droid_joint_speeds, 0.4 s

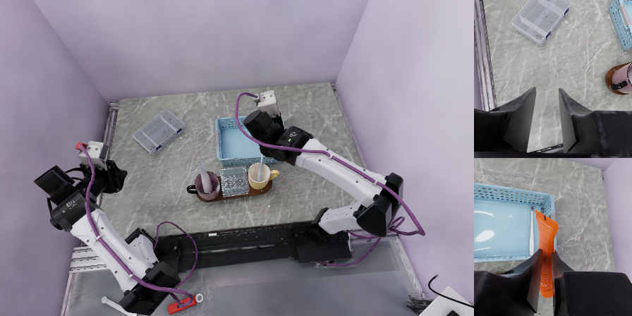R joints 46 78 74 -43 50 16, 313 -161 273, 86 -22 -46, -6 -94 34, 13. L joints 43 44 55 -57 47 35, 207 347 261, 85 -21 -48, -23 -97 2, 34. Camera -148 -1 940, 47 -3 -88, -10 -100 -2

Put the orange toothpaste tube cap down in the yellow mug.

[0.44, -0.34, -0.46, 0.43, 0.32, -0.12, 1.00, 0.00, 0.00, 0.00, 0.00, 0.00, 0.00, 0.61]
